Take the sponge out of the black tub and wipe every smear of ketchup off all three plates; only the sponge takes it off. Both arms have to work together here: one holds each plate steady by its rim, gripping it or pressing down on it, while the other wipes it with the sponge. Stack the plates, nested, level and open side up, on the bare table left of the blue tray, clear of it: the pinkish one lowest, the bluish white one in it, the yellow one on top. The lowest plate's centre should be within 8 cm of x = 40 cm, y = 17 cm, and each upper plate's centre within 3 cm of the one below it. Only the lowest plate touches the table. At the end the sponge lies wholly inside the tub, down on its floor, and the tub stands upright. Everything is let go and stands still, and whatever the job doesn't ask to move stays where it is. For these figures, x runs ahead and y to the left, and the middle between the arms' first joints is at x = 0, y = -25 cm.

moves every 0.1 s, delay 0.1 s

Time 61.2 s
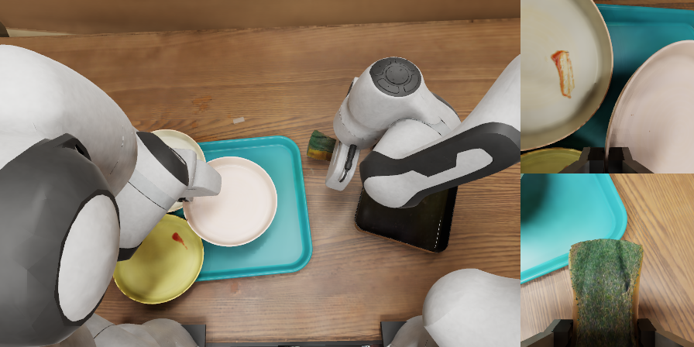C569 R533706342486599504531501595043e590570287 L454705318531595495595469495003e448558266

L420489528503499496498
L420492530504500497498
L418496531503502498498
L416501531
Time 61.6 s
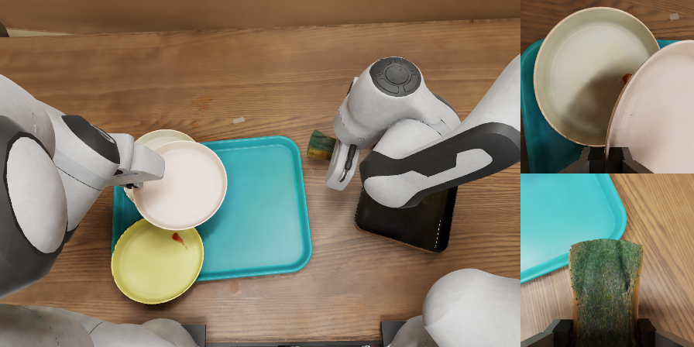C569 R533706342486599504530500595043e590570287 L430701324535594498594465498003e441558266

L415505532500503500498
L413507533499503501498
L413508533499504501498
L412508533499504501498
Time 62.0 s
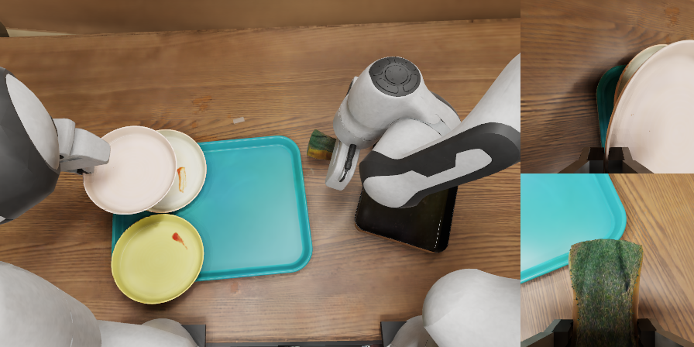C569 R533706342486599504530500595043e589570287 L405700331536593500593464498003e437562275

L412508533499504501498
L413509533500504500498e470538551
L414511534500505500498e465542547
L432525529500505500498
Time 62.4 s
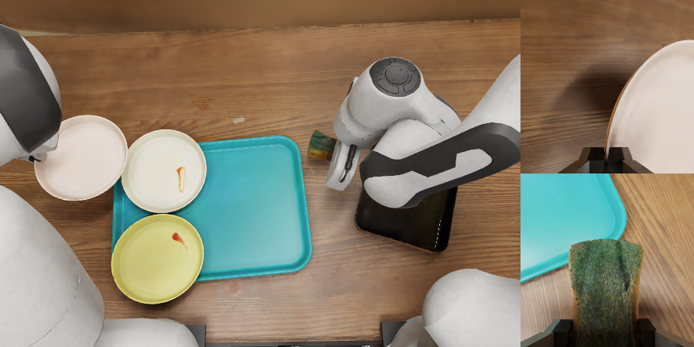C569 R533706342487599504531500595043e589570287 L380701338535594499594465499003e431570289

L451539525501504499498
L475546520501504499498
L492548518502504499498
L500540517504503499498
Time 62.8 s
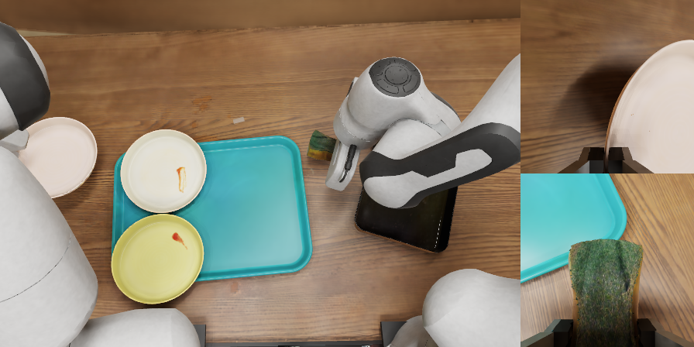C569 R533706341487599504531500595043e589570287 L364709341534594495594466499003e423580298

L500531517505502499498
L498522516506502500498
L497516515506501500498
L496512515507501500498
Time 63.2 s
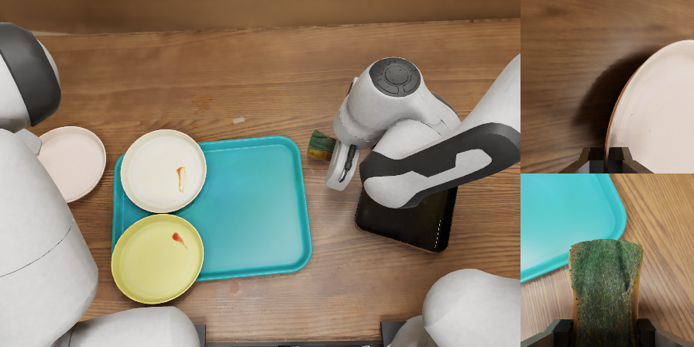C569 R533706342486599504531500595043e589570287 L365719342535593492593465498003e421587304

L497510515507501500498
L497509515507501500498
L498508514507501500498
L498507514506501500498
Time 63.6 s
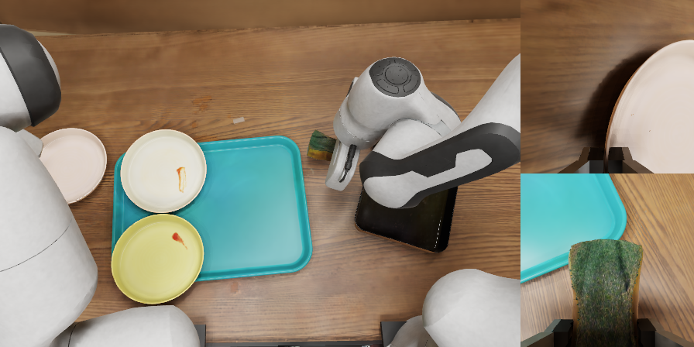C569 R533706342486599504531500595043e589570287 L365721342536593493593464498003e420588305

L498505514506501501498
L498504514506501501498
L499503515507501501498
L499503514506501500498
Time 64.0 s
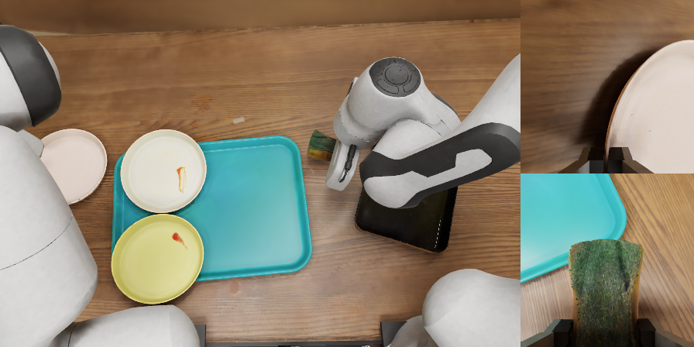C569 R533706342486599504531500595043e589570287 L365722342535593493593464497003e420589305

L499503512505500500498
L499503507503500500498
L498502504
hold
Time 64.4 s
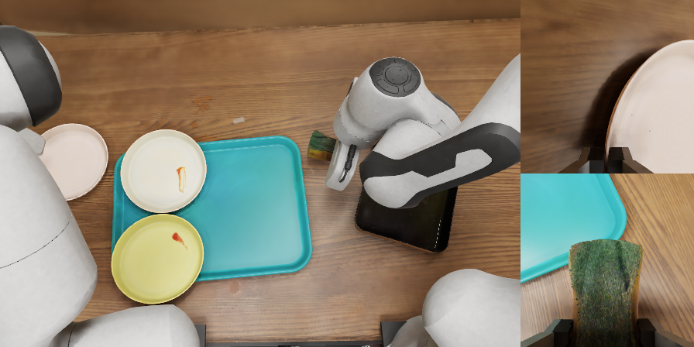C569 R533706342486599504531500595043e589570287 L364723345535594497593465495003e420590306

hold
hold
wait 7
L501499499500500500526
L501499499500500500526
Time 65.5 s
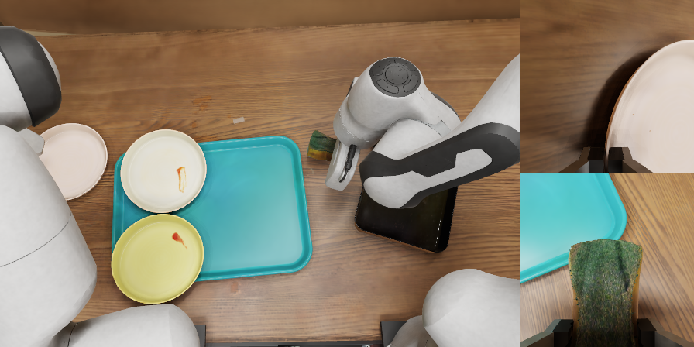C569 R533706342486599504531500595043e589570287 L364723346535594498594465495005e419590306

L501499499500500500522
hold
hold
hold
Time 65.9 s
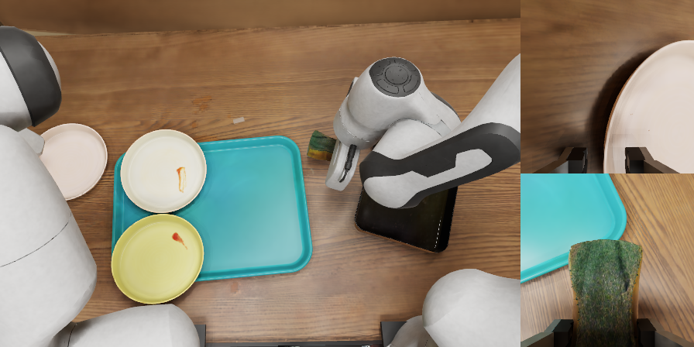C569 R533706342486599504531500595043e589570287 L364723346535594498594465495027e419590306

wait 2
L498491499
L495483500
L492467500
L490452500500501500500
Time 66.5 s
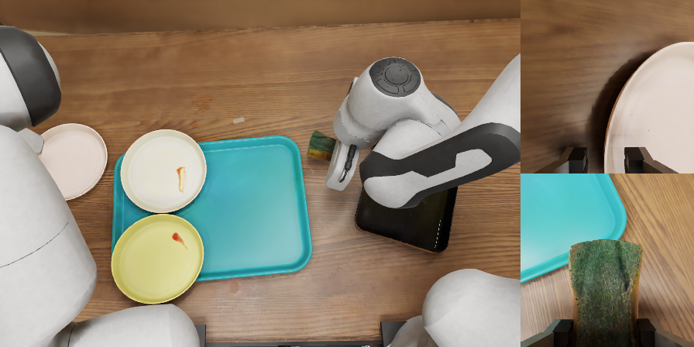C569 R533706342486599504531500595043e589570287 L364722346535594498594465495027e420589305

L516450499501507502500
L543453498502512504500
L574465496503516506500
L593475493503518507500
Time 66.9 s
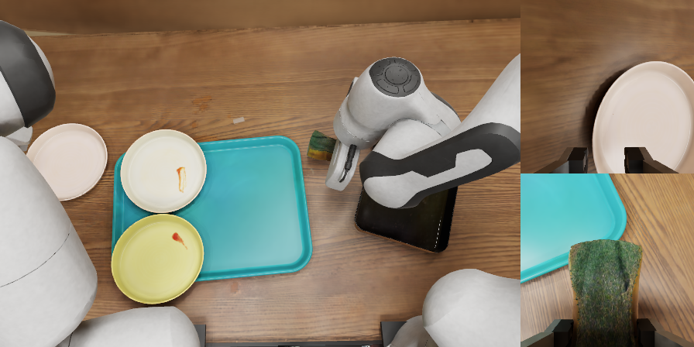C569 R533706342486599504531500595043e589570287 L366710349534594500594467489027e423582300

L599481489504520508500
L599483487505520508500
L595485487506520508500
L591486488506520508500
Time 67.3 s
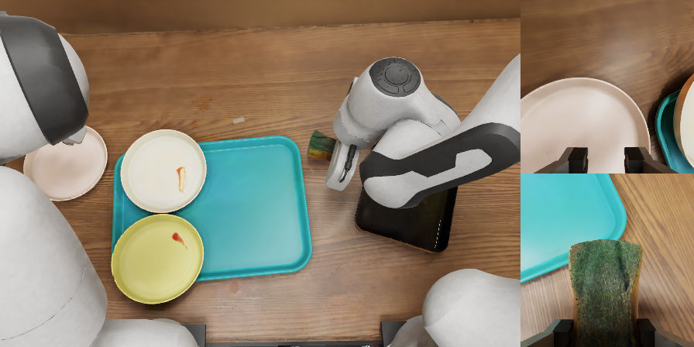C569 R533706342486599504531500595043e589570287 L394706350527596499592474471027e436571292

L573500489505517506500
L557513490503513505500
L532521492502507504500e504504506
L515525494501504503500e500509514
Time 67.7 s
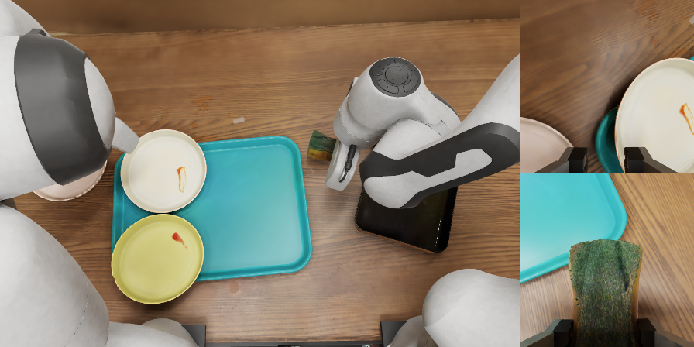C569 R533706342486599504531500595043e589570287 L418706348522598500587481456027e443566286

L502519496
L495514497
L494509499
L496506501
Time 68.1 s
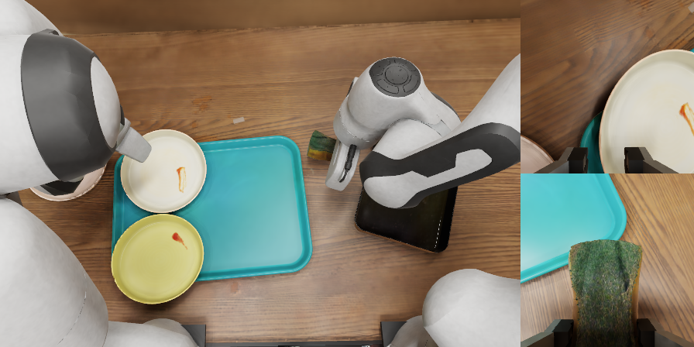C569 R533706342486599504531500595043e589570287 L421711347520598500587482453027e443567288

L497505502
L498505502
L498505502
L498504502
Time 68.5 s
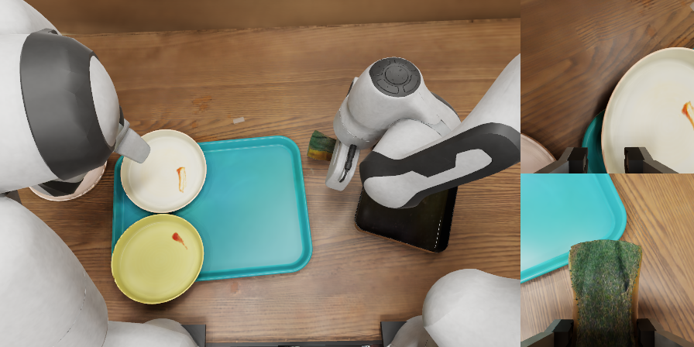C569 R533706342486599504531500595043e589570287 L420711346520598501587483453027e443568288

L498503502
L499502503
L499500503
L500500502
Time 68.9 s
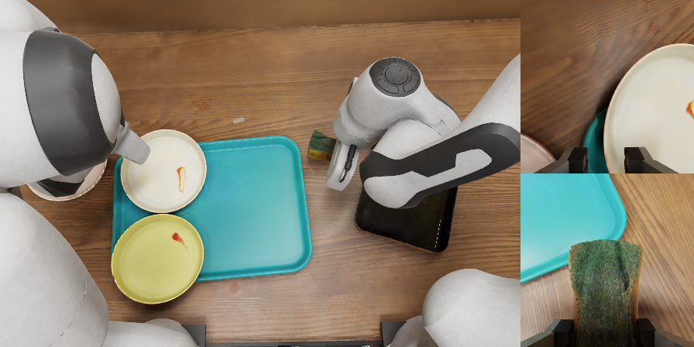C569 R533706342486599504531500595043e589570287 L420712347520598500587483453027e443568289

hold
hold
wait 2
R498500500 L502504500
R495500500 L503509500
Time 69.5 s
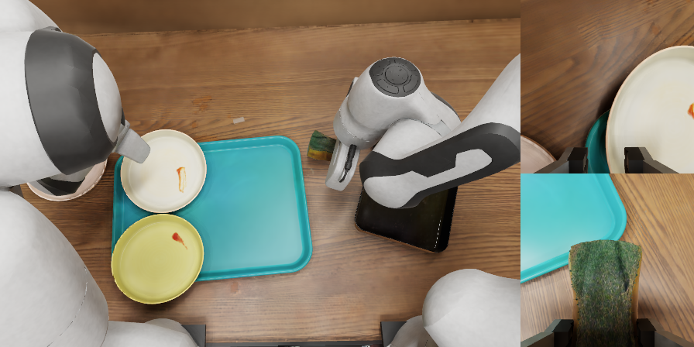C569 R533706342486599504531500595042e589570287 L420712347520598501587483453027e443569290

R484500497501501500490 L503512500
R473500495 L502515500
R454501492503502500490 L501514501
R440501490503503500490 L500513501
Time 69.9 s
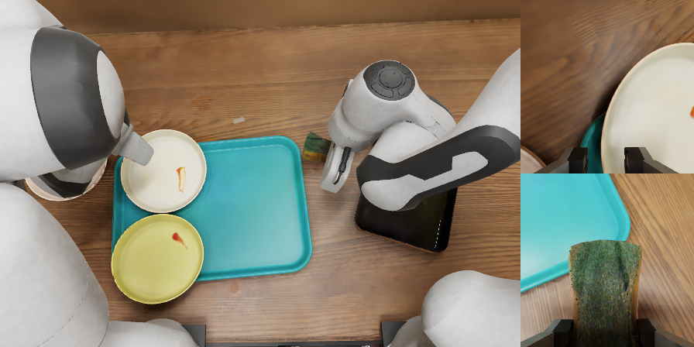C569 R529706340486599505532500595042e586570288 L421715347520598501587482453027e443570291

R427500490504504501490 L500510502
R420499490505504500490 L500507502
R416499491506505501490e440506510 L500505502
R416500492506505501490 L500504502
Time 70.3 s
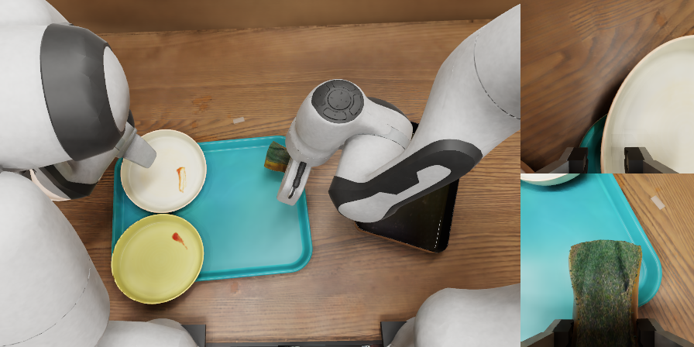C569 R508706335484598509535497594042e574571292 L422718347520598500587482453027e443572294

R416501492505505501490 L499503502
R416502492505505501490 L499503501
R418507493504505501490 L499502501
R419512494503505501490
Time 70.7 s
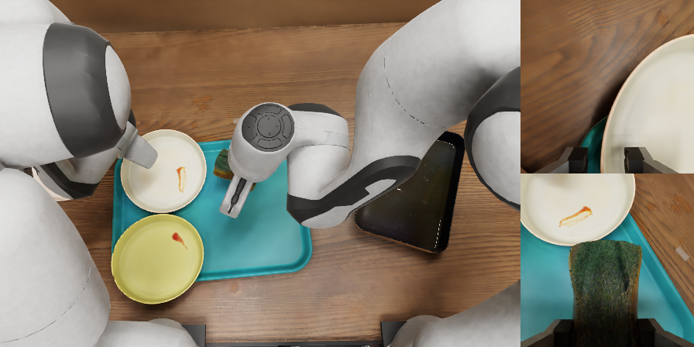C569 R483704330483597516540492591042e558572292 L422719347520598500587482453027e443573295

R429520496501504500490
R438526498500503500490e460533521
R455528501e467531521
R467528503
